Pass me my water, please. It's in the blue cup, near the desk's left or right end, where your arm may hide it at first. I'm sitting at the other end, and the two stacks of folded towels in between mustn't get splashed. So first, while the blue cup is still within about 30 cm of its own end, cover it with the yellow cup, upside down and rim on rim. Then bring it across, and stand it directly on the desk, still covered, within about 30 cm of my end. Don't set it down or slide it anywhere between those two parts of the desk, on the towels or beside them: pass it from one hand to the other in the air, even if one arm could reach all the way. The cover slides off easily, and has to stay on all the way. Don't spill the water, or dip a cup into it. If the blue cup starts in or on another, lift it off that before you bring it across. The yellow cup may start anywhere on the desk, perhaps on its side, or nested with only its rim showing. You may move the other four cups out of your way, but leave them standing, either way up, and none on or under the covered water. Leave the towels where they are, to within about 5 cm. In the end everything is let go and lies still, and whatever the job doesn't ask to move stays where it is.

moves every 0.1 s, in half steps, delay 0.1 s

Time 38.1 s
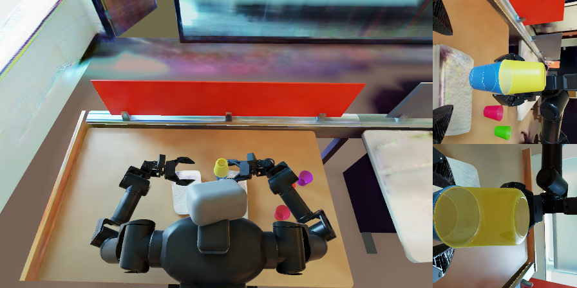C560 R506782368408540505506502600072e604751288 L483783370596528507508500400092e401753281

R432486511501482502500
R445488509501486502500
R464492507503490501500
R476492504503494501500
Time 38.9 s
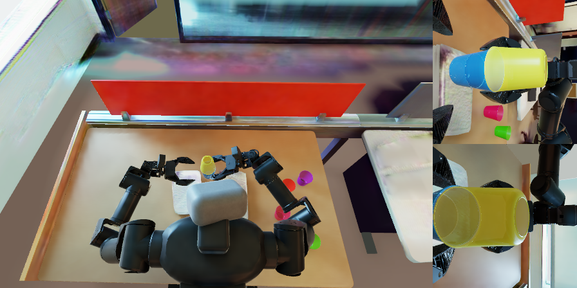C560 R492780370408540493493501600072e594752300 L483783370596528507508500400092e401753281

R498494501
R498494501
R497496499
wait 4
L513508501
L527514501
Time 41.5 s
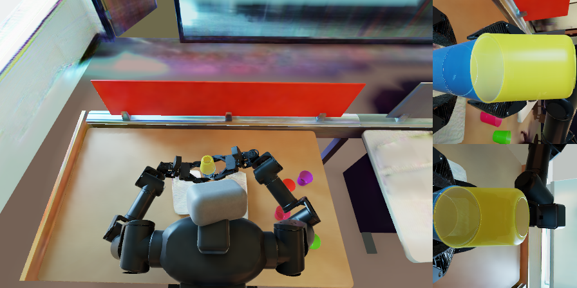C560 R491780370408539493493500600072e594752300 L500790371596527506507500400063e411758285

R500500500500500500520
R503500501500500500516
R503502501500500500507
hold
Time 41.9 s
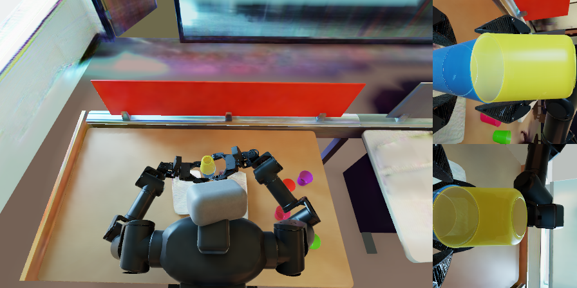C560 R491779371408539493493500600092e594752300 L500790371596527506507499400063e411758285

hold
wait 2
R518494501
R536486501
R569470508 L494500501
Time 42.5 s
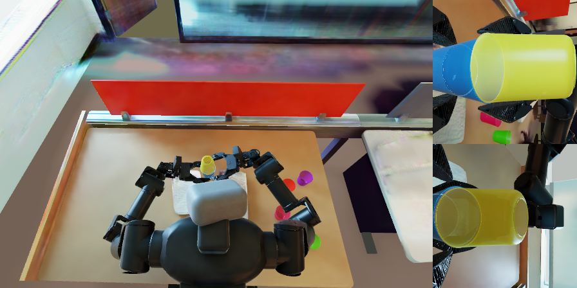C560 R495778371408539493492500600093e596751299 L500790371596527506507499400063e411758285

R594458508 L487500499
R582466511 L471500498
R556476508 L461502496500498500500
R524490500 L442506498500492500500e484498470
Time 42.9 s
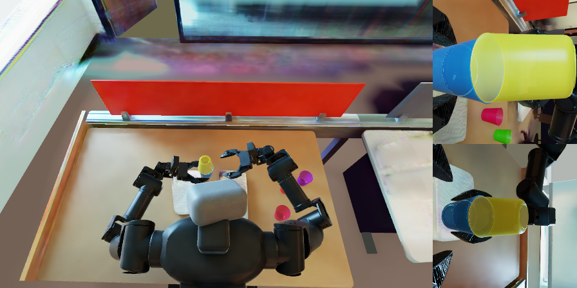C560 R510772372408539493492500600093e603747298 L495790371596527507507500400063e409758283

R507496501e497504497 L430508494498488501500e481498458
L417512496498478501500
L411512496500470500500
L406518492500468500500
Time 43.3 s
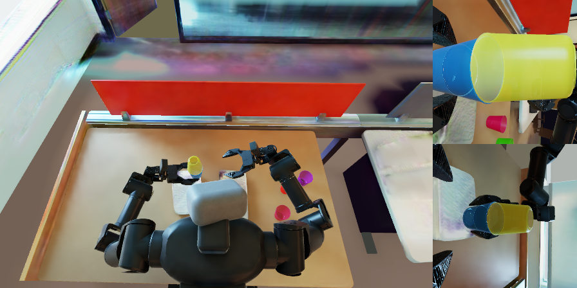C560 R511771372408539493493500600093e603747297 L479792371594528521522500403063e404756274

L406518492500468500500
L405518492500466500500
L406516492500466500500
L406518492498466501500
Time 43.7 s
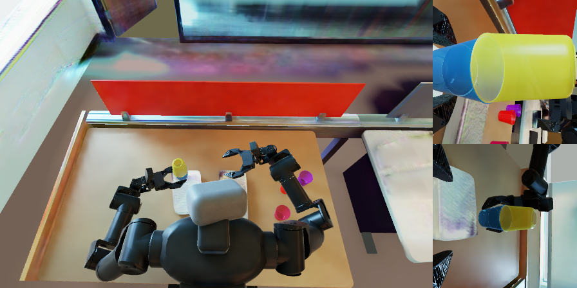C560 R511771372408539493493500600093e603747297 L462795371587527541542500409063e401754261

L407516493500466500500e516498438
L407516493500468500500e523502444
L407516493499466498500
L404516495500466500500
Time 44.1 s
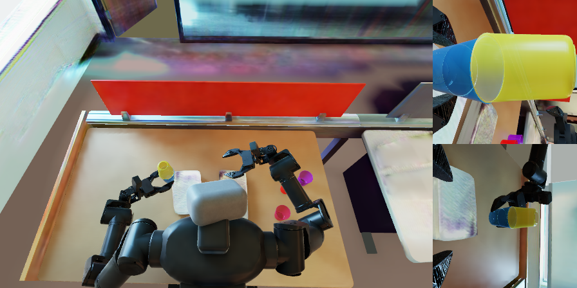C560 R511771372408539493493500600093e603747297 L441798370573527563565500424063e404753248

L405518492500466500500
L405518494500466500500
L405518492497466499500
L405518492499466498500
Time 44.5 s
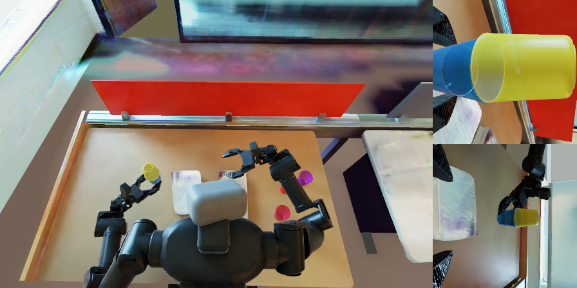C560 R511771372408539493493500600093e603747297 L421802370556528578582500442063e407753241

L405518492500466500500e532510479
L405520492500464500500e535512484
L404516495500464500500
L405518494500466500500
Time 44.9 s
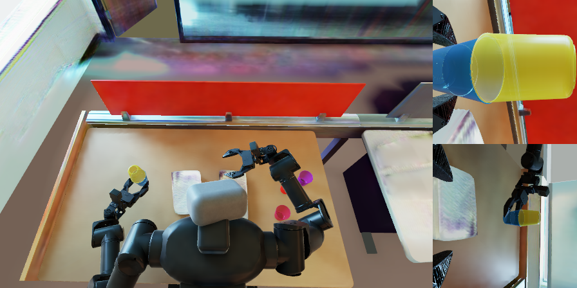C560 R511771372408539493493500600093e603747297 L401805369534527590593500464063e412754238

L405516494500466500500
L405516494500466500500
L406514496500466500500
L406516496499466498500
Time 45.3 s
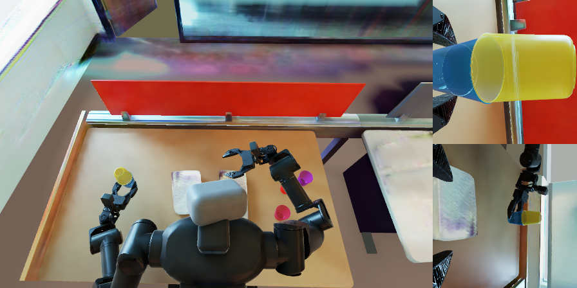C560 R511771372408539493493500600093e603747297 L382809368511528595599500489063e416756238

L406514496501466497500
L406514496502466499500
L406514496500466500500
L406514496500468500500
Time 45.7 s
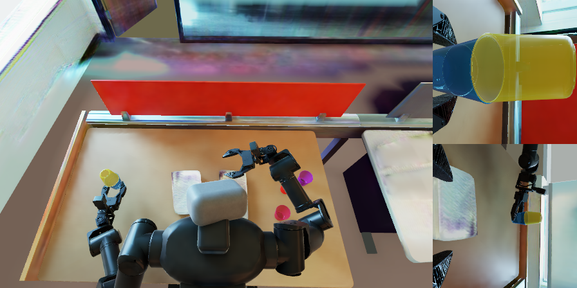C560 R511771372408539493493500600093e603747297 L362812367487528595599500513063e418759242

L407514498501468502500
L413518497500468500500e492508532
L423518500502472499500e489506534
L445526500500480500500
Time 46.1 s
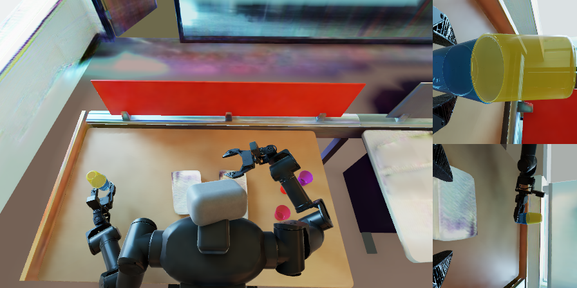C560 R511771372408539493493500600093e603747297 L344815366466528590594500535063e418761248

L463534501500486500500
L483546501500494500500
L494554501
L499552503
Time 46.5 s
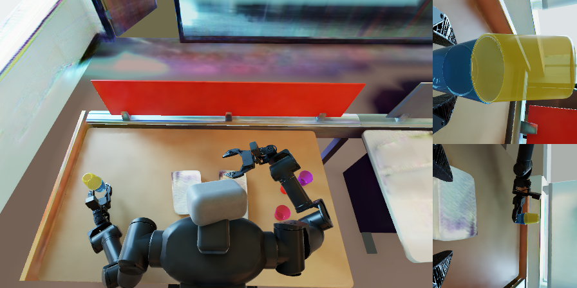C560 R511771372408539493493500600093e603747297 L339824365461528588591500541063e417762256

L499546503
L502530504
L501520502
L501506502
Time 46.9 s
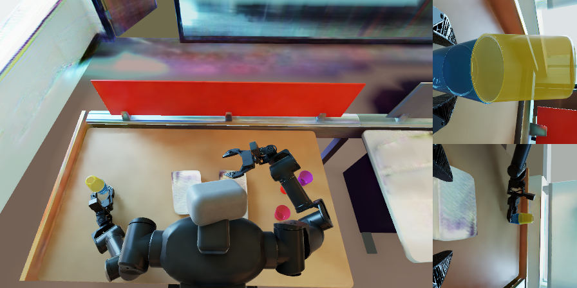C560 R511771372408539493493500600093e603747297 L339831365460528587591500541063e416763263

hold
hold
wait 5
L501502502
L501504502
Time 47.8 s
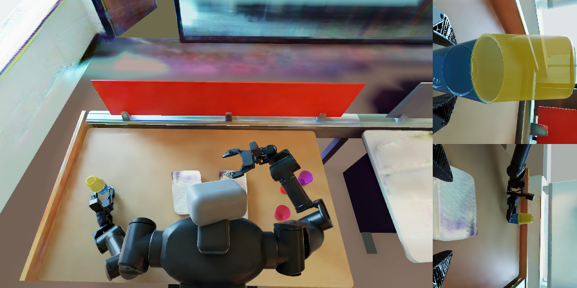C560 R511771372408539493493500600093e603747297 L339831366461528588591500541063e416763264

L500506500
L499504498
L500502500500500500530
L500502500500500500530
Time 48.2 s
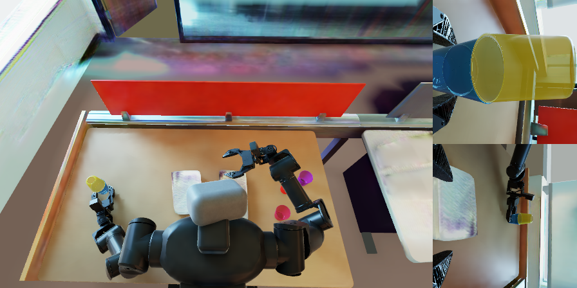C560 R511771372408539493493500600093e603747297 L339831366461527588591500541068e416763265

L499504498500498500524
L501506497500498500509
L502504499
hold
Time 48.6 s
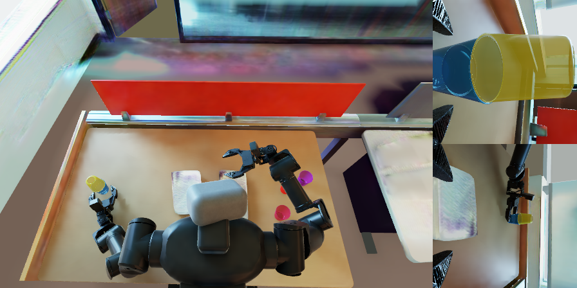C560 R511771372408539493493500600093e603747297 L338832366460527588591500541092e416763264

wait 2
L508496483
L514490467
L528480430
L540468408
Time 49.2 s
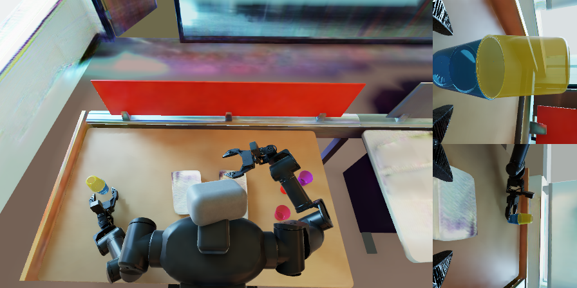C560 R511771372408539493493500600093e603747297 L342829360460527588591500542092e419762255

L541452401e522466363
L536436409e513450367
L532446440
L524460461
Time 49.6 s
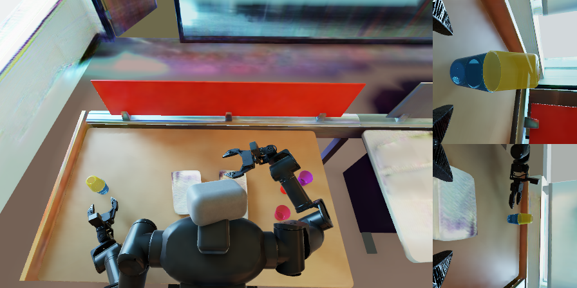C560 R511771372408539493493500600093e603747297 L349819343460527587591500542092e423757234

L510478482
L501492493e489486485
Le486490493
hold
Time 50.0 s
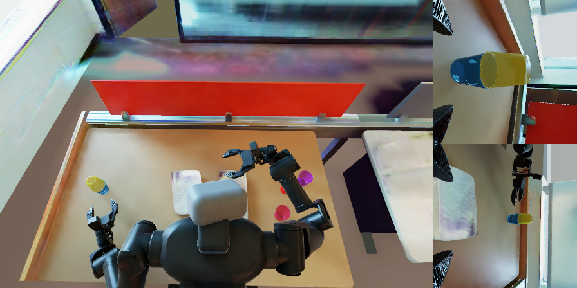C560 R511771372408539493493500600093e603747297 L350816341460527588591500542092e423754228

hold
hold
hold
hold
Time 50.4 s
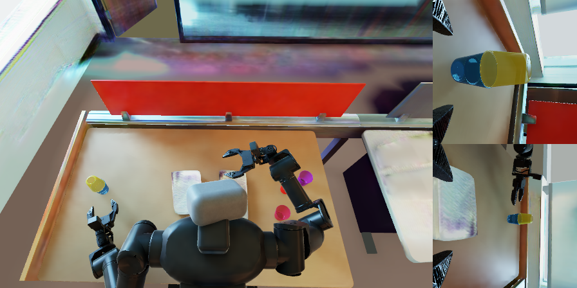C560 R511771372408539493493500600093e603747297 L350817341460527588591500542092e423753228

hold
hold
hold
hold
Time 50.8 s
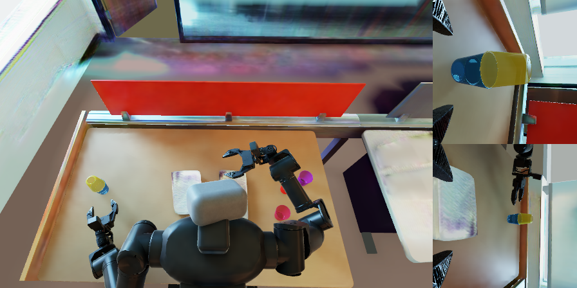C560 R511771372408539493493500600093e603747297 L350816341460527588591500542092e423753228

hold
hold
hold
hold
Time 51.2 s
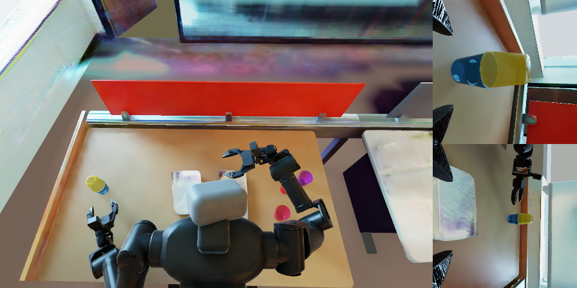C560 R511771372408539493493500600093e603747297 L350816341460527588591500542092e423753228

done
